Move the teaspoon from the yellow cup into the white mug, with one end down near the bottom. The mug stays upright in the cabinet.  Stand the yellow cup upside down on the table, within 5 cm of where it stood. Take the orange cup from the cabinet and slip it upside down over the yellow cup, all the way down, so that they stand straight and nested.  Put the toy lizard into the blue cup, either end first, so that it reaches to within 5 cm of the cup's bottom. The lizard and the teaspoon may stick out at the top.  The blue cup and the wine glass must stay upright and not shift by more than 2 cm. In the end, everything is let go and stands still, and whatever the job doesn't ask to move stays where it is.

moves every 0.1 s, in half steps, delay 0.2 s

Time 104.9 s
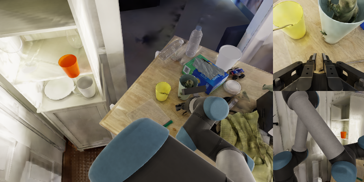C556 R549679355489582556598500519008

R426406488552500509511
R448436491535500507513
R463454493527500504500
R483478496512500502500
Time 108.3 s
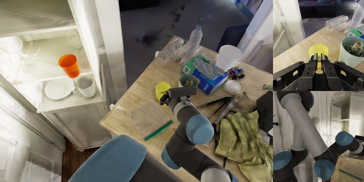C556 R532656356487555582599501516008

R417418484504502499492
R371468486506502499492
R361496488506502501492
R351518489506500501492
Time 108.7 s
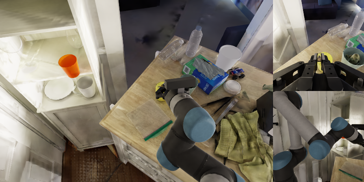C556 R520640353488554583599500515008

R353520489
R351522489504500499492
R353522489504502499492
R351522489506502501492
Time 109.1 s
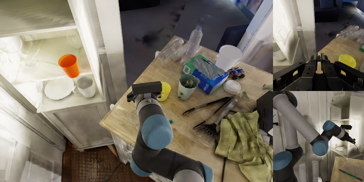C556 R497644352488552585599500514008

R353522489
R353522489504500501492
R353522489504502499492
R353522489506502501492
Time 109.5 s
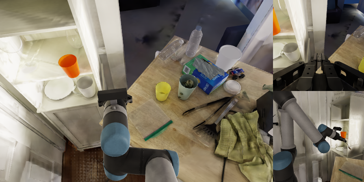C556 R467648349488549586599500513008

R355520490
R372518492504500501492
R388514494
R421510495
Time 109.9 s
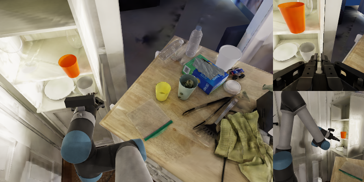C556 R442653347489547588599500512008

R443506496502500500492
R473502498
R488500500
hold
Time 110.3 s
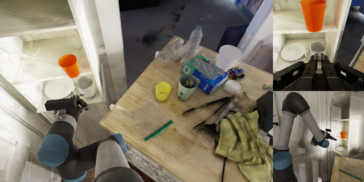C556 R430654347489546588599500512008

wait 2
R497500521
R495502539
R492508572
R491512592
